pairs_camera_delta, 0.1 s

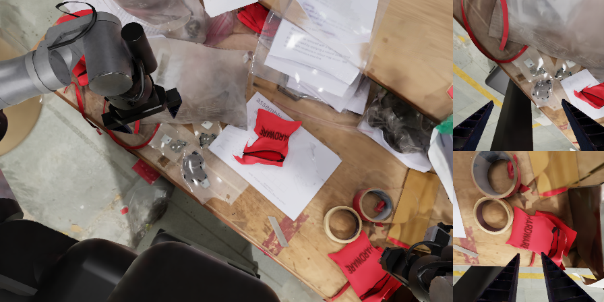R 363 259 821, -4 7 100, 81 59 -1, 33. L -174 -66 840, 5 28 96, 93 -35 6, 102. Camera 984, 0 -15 -99

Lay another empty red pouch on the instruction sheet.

R: position x=+10 y=+11 z=-1 rotation rx=-1.5 ry=+0.5 rz=-2.0 grip=-7 | L: position x=+0 y=+0 z=+0 grip=+1
